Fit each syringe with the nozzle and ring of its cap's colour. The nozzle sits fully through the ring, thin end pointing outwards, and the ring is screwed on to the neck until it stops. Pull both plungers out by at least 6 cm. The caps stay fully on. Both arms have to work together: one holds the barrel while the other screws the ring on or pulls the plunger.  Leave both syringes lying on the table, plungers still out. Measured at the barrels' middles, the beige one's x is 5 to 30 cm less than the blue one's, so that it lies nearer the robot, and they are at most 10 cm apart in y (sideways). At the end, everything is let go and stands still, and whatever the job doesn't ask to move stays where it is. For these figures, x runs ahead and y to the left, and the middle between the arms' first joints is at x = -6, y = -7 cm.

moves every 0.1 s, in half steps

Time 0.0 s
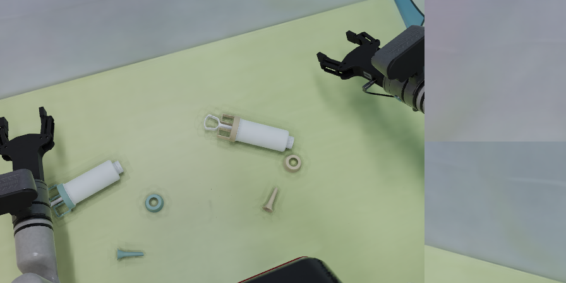C575 R554720353451558565579498561062e593681246 L416722319474528592596499527062e452682194

R478502485502490505500 L520506497486504507494
R459502469504480512500 L543514495473508515494
R451504461503478514500 L526512484464508525495
R451504461503478514500e531490493 L511514483466504521500
R444506456500476515500e531488497 L536508495469510518500
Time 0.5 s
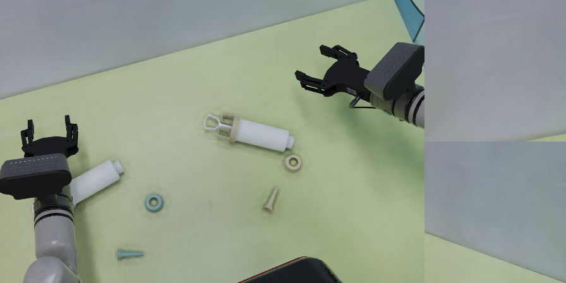C575 R542721344434550556566503575062e595680244 L428726317476547585597518518056e430670200

R458504464504478512500 L545510496468512515500
R452502464504478512500 L547510495469514514500
R444502456500476515500 L548512493469516514500
R442500456502474516500 L546516488469516514500
R442498456502474516500e507496520 L545514483471518514500
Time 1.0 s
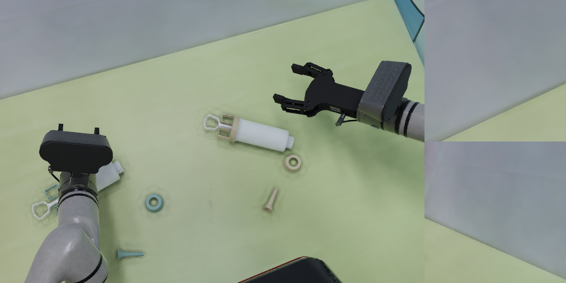C575 R530722334419540542548506587062e596680247 L440730314479566572594533497056e424661215

R442494456502476516500e507496520 L537518472470518512500
R450494459503476514500 L529520464470520510500
R449490456503474514500 L508518458470520510500
R445486455503474514500 L494514455470520510500
R447482453503474514500 L481510460470520510500
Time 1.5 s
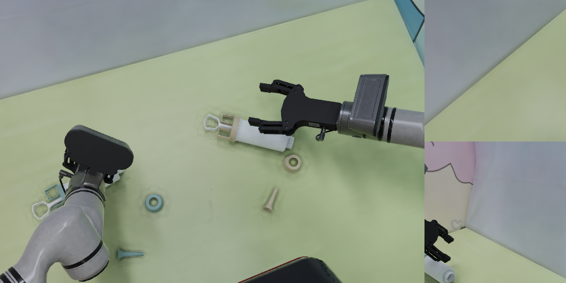C575 R517721323407529524527508596062e595679253 L444735304485582554588537469056e421651224

R448480452503474514500 L479508466469522507500
R448476452503474514500 L477502476472522506500
R450474452503474514500 L479500481473522504500
R452470453505474515500 L484500485473524504500
R454468452504474517500 L484500485473522502500
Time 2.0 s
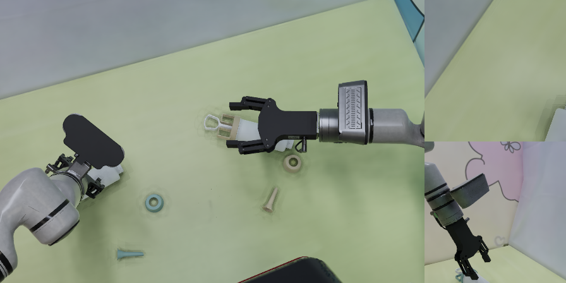C575 R505715312401517504505506600062e591679261 L440737297490594533576529441056e419639231

R455462450502474516500e489490534 L489498489474522500500
R454456447503474514500e490492531 L491500490473524498500
R476472473503486508500 L497498497484512498500
R480476475502488505500 L501498496488506497500
R478472470502488507500 L502500494488512497500
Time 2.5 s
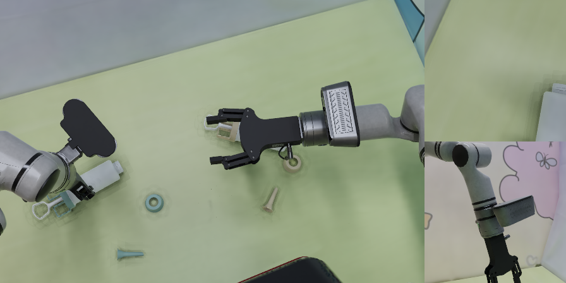C575 R497708303401508489489504599062e589677265 L437737295494598518565517426056e421634236

R475466464502488507500 L499500497490510498500
R481474471500490506500 L503502497490508498500
R485482477500492504500 L503500499492508499500
R489486485501494503500 L504500500496504499500
R491486486500492504500 L503500499494506498500
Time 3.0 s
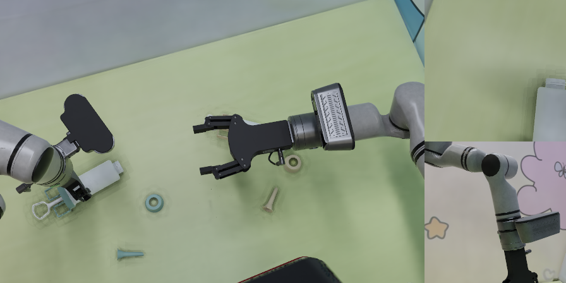C575 R493702298402505482482502598062e587678266 L437737294496599511560511420056e424634239

R493488486500490504500 L501500496491508496500
R494488487502492505500e502490522 L503500499493506497500
R495488490502492505500e503490519 L503500497492506499500
R496494499501494503500 L503500497492508499500
R494488493501494503500 L504500500493508497500
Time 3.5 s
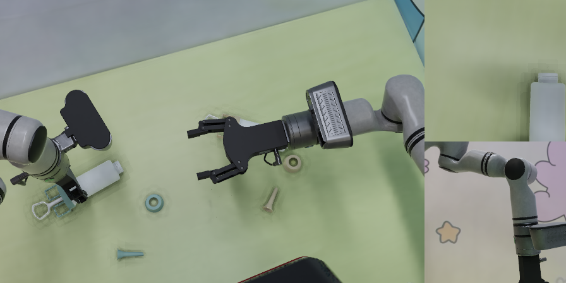C575 R492700295403502476476501597062e586676270 L436737293498600504554505416056e426635242

R495488491500494504500 L503500499494506498500
R498492495
R499496497 L504500500
R499498497 L504500500
R501498498
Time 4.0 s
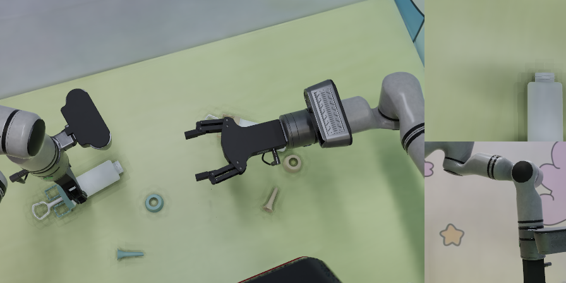C575 R491699295403500474474500597062e585675271 L436738293498600502552503415056e428636243

hold
hold
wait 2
L509512499
L515524500
L512530498
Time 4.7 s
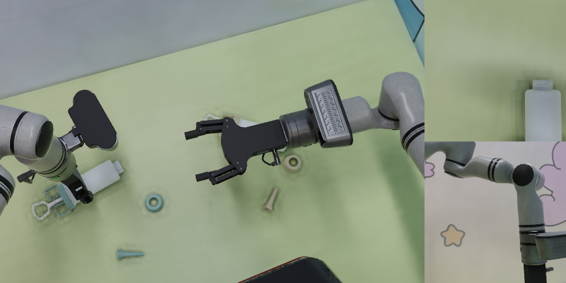C575 R491699294404500474474500596062e585675271 L439740293499600503552503415056e429637243

L504528495
L501524498
L499522497
L497518497
L497518497
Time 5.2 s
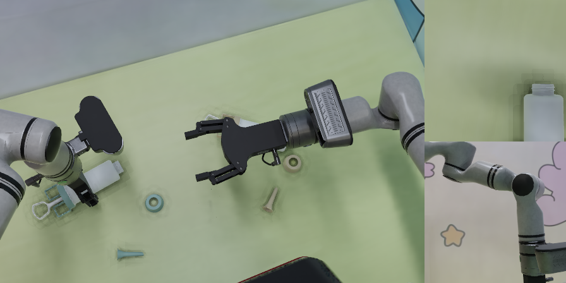C575 R491699294404500474474500596062e585675271 L440745293499600502552503415056e431640244

L496510500
L496510499
L494512498
L496510499
L496512499
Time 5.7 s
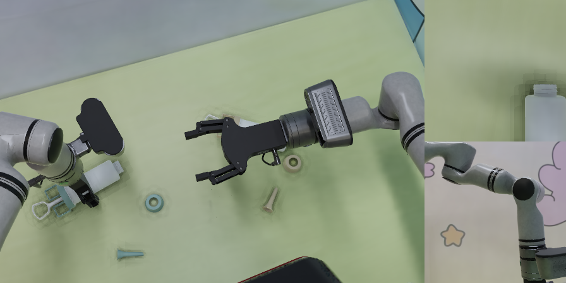C575 R491699294404500474474500596062e585675271 L440747293499600502552503415056e432642244

L496514500
L496510499
L496504499500500500460
L496502499500500500460
L496502499500500500460
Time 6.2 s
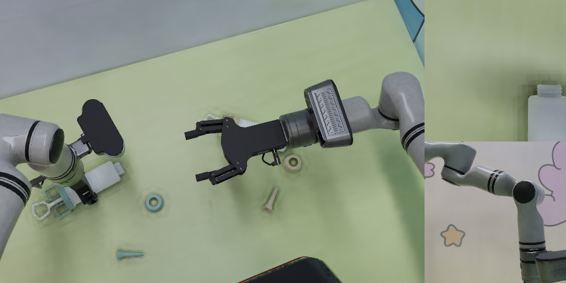C575 R491699294404500474474500596062e585675271 L440748293499600502552502414042e432643244

L496502499500500500460
L496502499500500500460
L496502499500500500460
L496502499
L496502499
L496502499
L496502499
R498502495 L498476499502500494490
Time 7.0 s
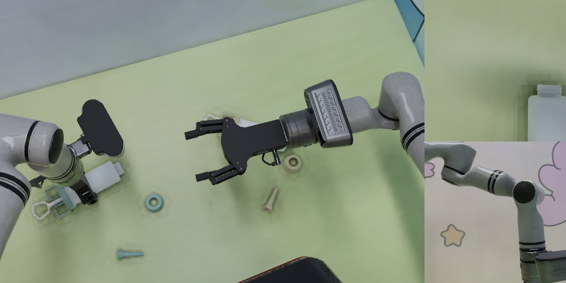C575 R491699294404500474474500596062e585675271 L440748293500600502551502414042e431642243

R495504491 L502450501505500487490
R492506488 L497438503510502476490
R491506490501498498500 L491444501512504468490
R491508494 L493450495514500465490
R493506497 L506452496515498463490
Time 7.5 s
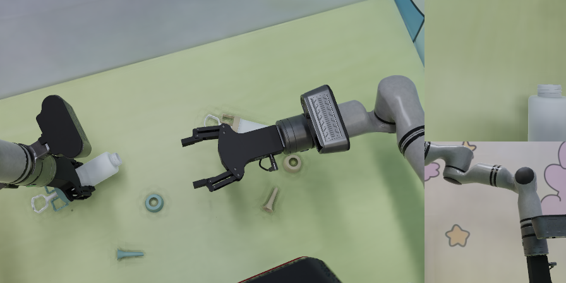C575 R490699291404500472472500596062e585676270 L442734294526596513548499412042e421640233

R493508497 L524464499515496463490
R493508497 L536478501514496465490
R493508495501500498500 L546492499515496463490
R494506498e505496509 L552500499515494463490
R494506498e505494509 L555502496515492463490
